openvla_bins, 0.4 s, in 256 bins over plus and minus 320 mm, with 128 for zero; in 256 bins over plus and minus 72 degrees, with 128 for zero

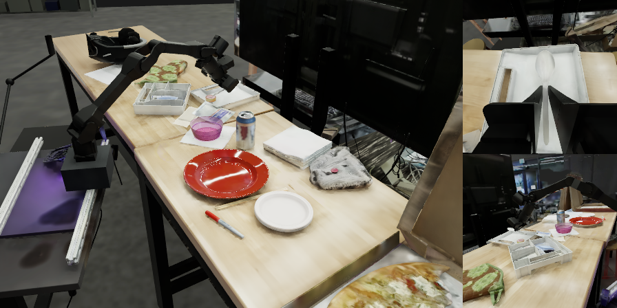R -19 -284 1658, 42 41 81, 61 53 -59, 7. Camera 718, 0 -84 -54

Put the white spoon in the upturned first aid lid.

128 130 129 127 128 129 0
